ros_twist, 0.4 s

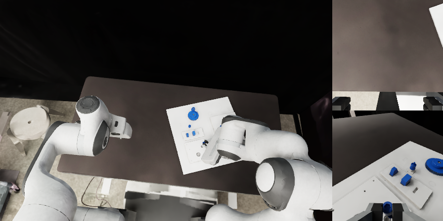R 413 -182 83, 30 63 -71, 90 -43 0, 10. L 332 253 310, 1 0 -100, -1 -100 0, 78. Camera 40 1 1189, 44 3 -90, 10 -100 1

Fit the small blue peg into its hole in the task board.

right_twist: {linear: {x: -0.003, y: 0.002, z: -0.037}, angular: {x: 0.09, y: -0.05, z: 0.00}}
right_gripper: {position: 0.000}
left_twist: {linear: {x: 0.000, y: 0.000, z: 0.000}, angular: {x: 0.00, y: 0.00, z: 0.00}}
left_gripper: {position: 0.078}
